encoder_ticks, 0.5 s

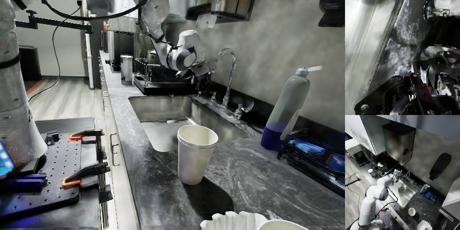R joints 27 47 -10 -94 9 177 79, 785 256 64, 58 14 -81, 73 36 58, 21. Camera 196 -485 291, 43 81 -39, 90 -42 11
2359,2587,1936,984,2147,4058,2952,21

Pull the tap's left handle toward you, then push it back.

2357,2588,1940,985,2151,4052,2954,21
